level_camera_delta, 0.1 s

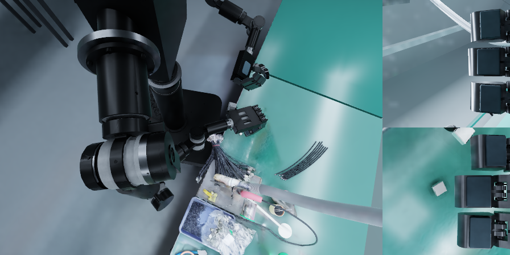R 257 876 324, -6 99 -9, -94 -2 33, 7, tips -111 -71 126, -93 -89 110, -63 -100 115, -41 -119 109. L 362 753 500, 69 -52 -50, -65 -15 -75, 24, tips -112 70 128, -97 97 125, -74 117 125, -50 134 117. Base. Camera 920, 0 95 32, 100 0 0

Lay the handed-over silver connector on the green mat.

R518470505500507500499i500500500m500500500r500500500 L498498500500500500499t500500500i500500500m500500500 B500500500
